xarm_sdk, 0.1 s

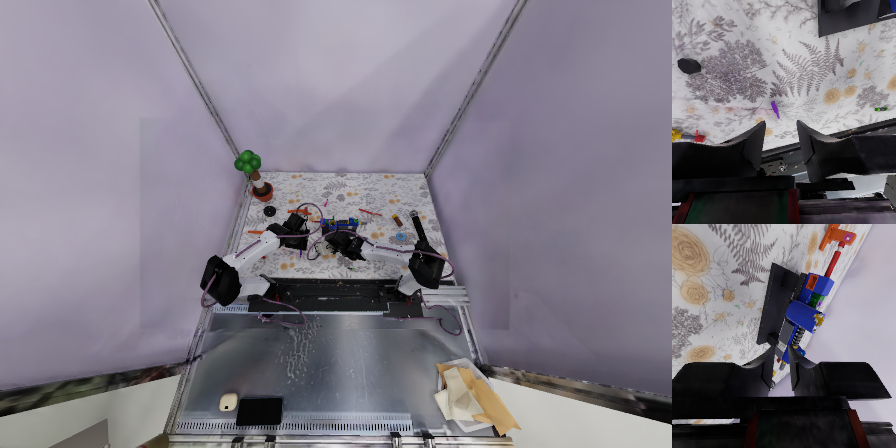R 258 -27 112, 64 29 -71, 66 28 70, 24. L 210 172 81, 35 -15 -93, -20 -98 8, 49. Camera -175 -4 972, 50 0 -87, 1 -100 0
right.set_servo_cartesian([258.2, -27.2, 111.6, 135.6, -0.7, 114.0])
right.set_gripper_position(235)
left.set_servo_cartesian([209.9, 172.5, 80.8, 175.0, -21.8, -9.8])
left.set_gripper_position(478)

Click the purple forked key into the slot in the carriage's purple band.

right.set_servo_cartesian([258.3, -27.1, 111.8, 135.6, -0.6, 113.9])
right.set_gripper_position(222)
left.set_servo_cartesian([211.3, 181.0, 88.1, 178.0, -20.2, 3.3])
left.set_gripper_position(485)
